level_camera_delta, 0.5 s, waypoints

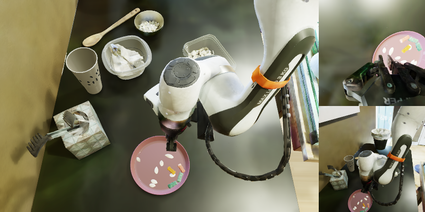R 32 750 258, -3 100 -5, -7 -5 -100, 17. Camera 817, 0 89 45, 100 0 0

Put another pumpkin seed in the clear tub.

R487521490502503499500
